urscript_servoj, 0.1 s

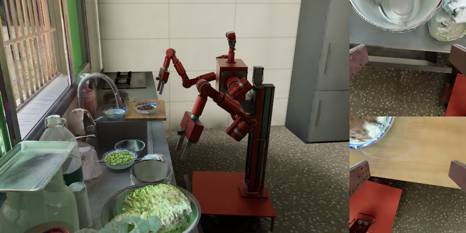R joints 166 -103 -74 -76 -23 134 -28, 551 -265 158, 25 7 -96, 27 -96 0, 94. L joints -47 -10 11 -93 -81 105 -6, 339 790 169, 34 9 -94, 26 -97 0, 94. Torso joints 588. Base. Head 0 12. Camera 288 2011 784, 6 -94 -34, -100 -6 0
servoj([2.8951, -1.8015, -1.2964, -1.3328, -0.3946, 2.3339, -0.4820]) # right
rq_move(0) # right
servoj([-0.8230, -0.1725, 0.2003, -1.6185, -1.4111, 1.8346, -0.0967]) # left
rq_move(0) # left
set_torso([0.588])
set_base([0.000, 0.000, 0.0000])
set_head([-0.0003, 0.2019])

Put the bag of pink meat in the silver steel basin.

set_base([0.008, -0.006, -0.0069])
